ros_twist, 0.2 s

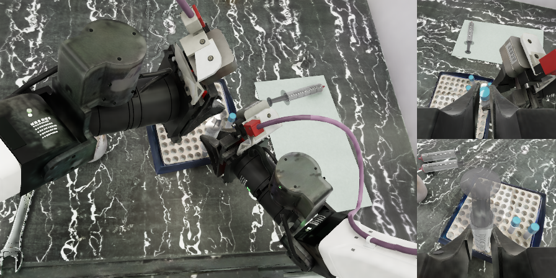R 292 -71 126, 79 59 -17, 60 -80 -1, 21. L 282 -59 258, 41 -87 -27, -91 -42 -3, 14. Camera 23 15 703, 41 -13 -90, 1 -99 14

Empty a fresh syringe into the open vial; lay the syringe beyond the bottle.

right_twist: {linear: {x: 0.000, y: 0.000, z: 0.000}, angular: {x: 0.00, y: 0.00, z: 0.00}}
right_gripper: {position: 0.000}
left_twist: {linear: {x: 0.019, y: -0.041, z: -0.049}, angular: {x: 0.00, y: -0.01, z: -0.02}}
left_gripper: {position: 0.000}
